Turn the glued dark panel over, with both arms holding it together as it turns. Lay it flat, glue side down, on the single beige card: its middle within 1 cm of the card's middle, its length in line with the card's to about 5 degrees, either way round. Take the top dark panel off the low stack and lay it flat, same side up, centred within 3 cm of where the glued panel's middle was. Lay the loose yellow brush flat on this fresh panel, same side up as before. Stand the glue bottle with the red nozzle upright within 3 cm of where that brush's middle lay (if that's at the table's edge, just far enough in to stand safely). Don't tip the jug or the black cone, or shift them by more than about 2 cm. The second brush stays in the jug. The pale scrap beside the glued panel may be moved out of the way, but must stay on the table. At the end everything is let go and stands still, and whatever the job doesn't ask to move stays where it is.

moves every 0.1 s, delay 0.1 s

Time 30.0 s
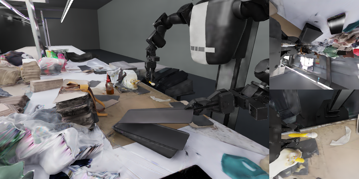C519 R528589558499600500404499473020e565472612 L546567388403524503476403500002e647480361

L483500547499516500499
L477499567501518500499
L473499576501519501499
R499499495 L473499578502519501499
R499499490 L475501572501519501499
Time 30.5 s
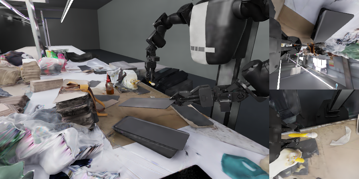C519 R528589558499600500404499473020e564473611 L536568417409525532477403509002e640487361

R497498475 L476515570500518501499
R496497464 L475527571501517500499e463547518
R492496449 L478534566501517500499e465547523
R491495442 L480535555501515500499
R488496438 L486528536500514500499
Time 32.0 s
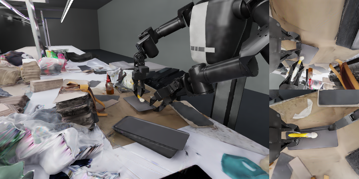C519 R503596492499600500404499473020e530503560 L522599458455577546446436555033e606508373

R492506489 L503500500493500493505
R497509496 L510503491496500496500
R500512499 L513500492
R502512501 L516493487
R502509500 L517485486
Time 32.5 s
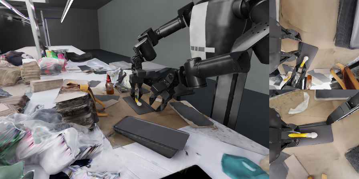C519 R500600488499600500404499473020e529505554 L525599455462585538441447561042e603506373

R501505500500500499514 L517472485
R501503500500500499508 L515461484e526483482
R501502500500500500522 L513459486e526483484
R502501499500500500517 L513462487
R502501499500500500512 L511473492
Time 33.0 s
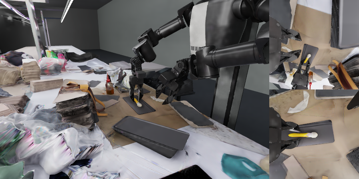C519 R500601488499600500404499474034e529505554 L533583448463585538441447561042e613499366

L506482494
L503492499
L501498500
hold
hold
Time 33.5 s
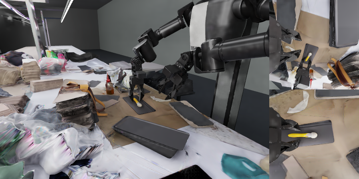C519 R500602488499600500404499474042e529506554 L535577445463585538441447561042e617494363

L502500501
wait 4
R500492500
R500484500
R496481503497510500508
R493483505494520500508
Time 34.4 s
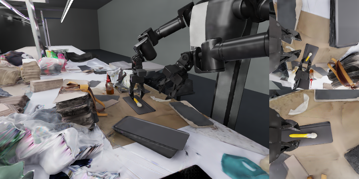C519 R501598488499600499403499476043e530505555 L535577446463585538441447561042e618494363

R489479509491526500510
R487474511490528499507
R483480515489531502509
R482488514489532504507
R482494519490534505510
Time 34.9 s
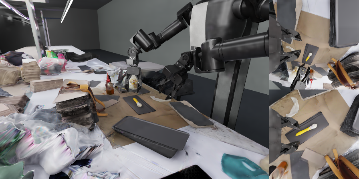C519 R495589493494599485403497522056e536511563 L535577446463585538441447561042e618494363

R474490523490541507507e518508523
R468488531488549509511e534527521
R465488536486555509508e548539517
R464490542485559510511e557545515
R465494548485561509507e561543514
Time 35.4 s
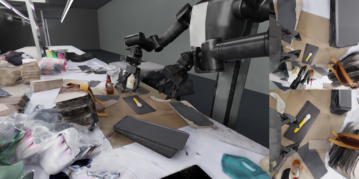C519 R485587497475594478422494563070e544517568 L535577446463585538441447561042e618494363

R468501555490560510507e561540507
R473507554495554510505e554536495
R483510537498540509506
R483507524499533510500
R484505519500530510505
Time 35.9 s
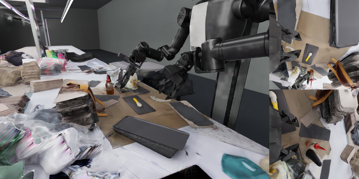C519 R469586517445584503498496600080e566533566 L535577446463585538441447561042e618494363

R488505515500528509500
R493505510499526508500
R498505504499524507500
R500504500500514503500
R501503497500503500500
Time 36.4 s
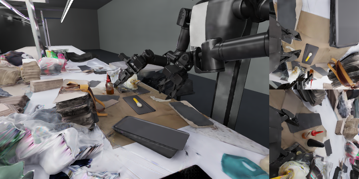C519 R464588524441575530544500590083e573540553 L535577446463585538441447561042e618494363

R498499502
R498499502
R499499501
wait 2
R490503507
R481507514
R473509520
R470509520
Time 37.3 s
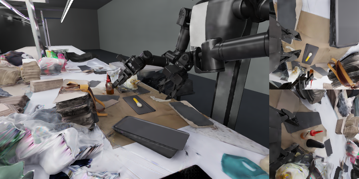C519 R460590526441575530545500589083e571539552 L535577446463585538441447561042e618494363

R473507517
R477506514e480490507
R485504508500501500485e485492508
R492503505501500500485
R497503500500499500460
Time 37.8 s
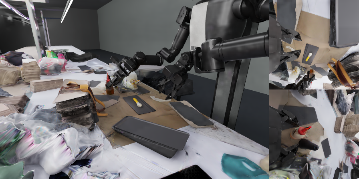C519 R448593533441574531546500589077e562535554 L535577446463585538441447561042e618494363

R499501500500500500465
R500500500500500500475
R501501500500500499490
R501501499500500499490
R501501499500500500490
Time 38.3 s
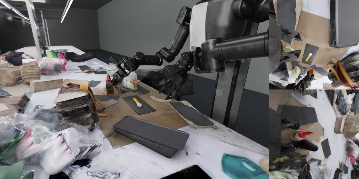C519 R448593533441574531546500589049e561535554 L535577446463585538441447561042e618494363

R501499500
R501498500
R501490499
R501481499
R503473498
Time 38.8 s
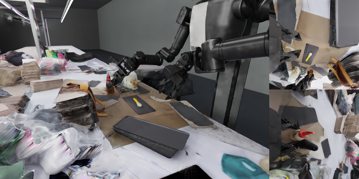C519 R449591533441575531546499589049e561535554 L535577446463585538441447561042e618494363

R506469497
R504480498
R500492500
hold
hold
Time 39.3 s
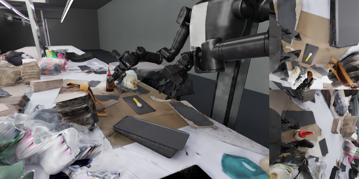C519 R450582532441574531546500589049e562535555 L535577446463585538441447561042e618494363

hold
R510487499500498500490
R521474498500496500490
R532466499500495500490
R541464499500494500490
R550467500500493501490
R555471501500492501490e542507515
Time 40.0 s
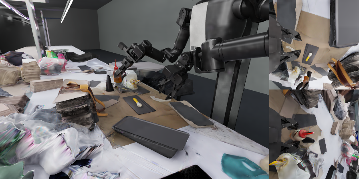C519 R466568531439575526538499593049e571536563 L535577446463585538441447561042e618494363

R560479506500491500490e549505517
R562484509499492500490
R564496520500492500490
R566505527501491500490
R568515536502492499490
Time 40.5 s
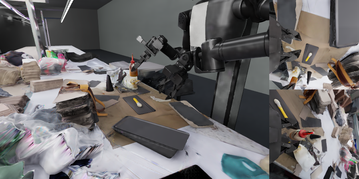C519 R496560535435574514522501598049e598533575 L535577446463585538441447561042e618494363

R568520540501492499490
R559526538501492498490
R552529536503493498490
R536540526502495498490
R526552516501497497490
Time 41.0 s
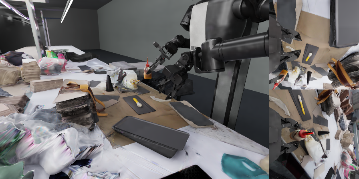C519 R522571552432573504507500600049e637508589 L535577446463585538441447561042e618494363

R516552508500498497490
R512547504
R505531502
R503519499
R499510498
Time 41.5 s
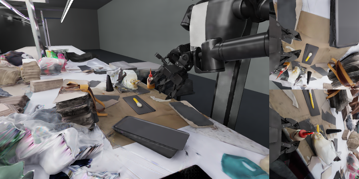C519 R528591556434575503504499600049e641505588 L535577446463585538441447561042e618494363

R500508499
R500505499
R500503499
R500501499500500501518
R500501499500500501518e498498504
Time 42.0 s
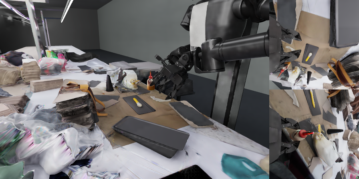C519 R527593556434575503504499600050e640506588 L535577446463585538441447561042e618494363

R501502499499500500515e497498504
R502503500500500499506
hold
hold
hold
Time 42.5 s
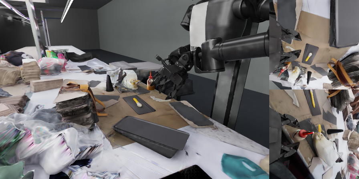C519 R528594556434575503504499600066e640506588 L535577446463585538441447561042e618494363

hold
R501498500500500500517
R502497499500500500517
R511491499500500500516
R519486499500500500508
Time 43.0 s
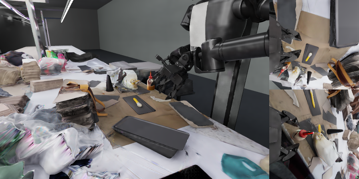C519 R529593555433575503504499600080e641504588 L535577446463585538441447561042e618494363

R532484499
R539483499
R537486498
R530487498
R516492498e503479505
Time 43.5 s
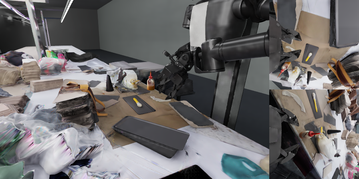C519 R543585555433574504504499600085e650489588 L535577446463585538441447561042e618494363

R507498499e498491506
hold
hold
hold
hold
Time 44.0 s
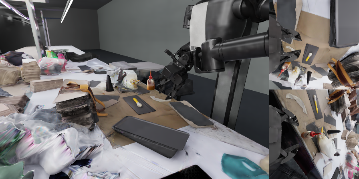C519 R546583555433575504504499600085e651485589 L535577446463585538441447561042e618494363

hold
hold
hold
hold
hold
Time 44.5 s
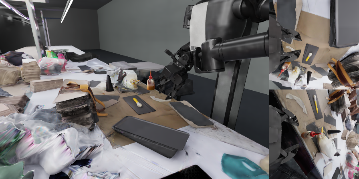C519 R546583555434575503504499600085e651485589 L535577446463585538441447561042e618494363

hold
hold
hold
hold
hold
